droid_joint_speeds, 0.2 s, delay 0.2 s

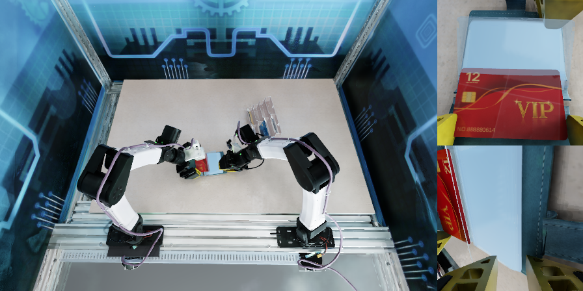R joints 32 111 57 -15 -39 31, 265 -11 20, -10 68 -72, 11 -72 -69, 22. L joints -22 97 45 -12 32 50, 284 99 30, 13 -61 -78, -98 -20 -1, 84. Camera -159 -6 953, 50 1 -87, 1 -100 -1

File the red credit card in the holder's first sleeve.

[0.00, -0.01, 0.01, -0.02, 0.00, 0.00, 0.76, -0.01, -0.02, 0.00, -0.02, -0.03, -0.02, 0.21]
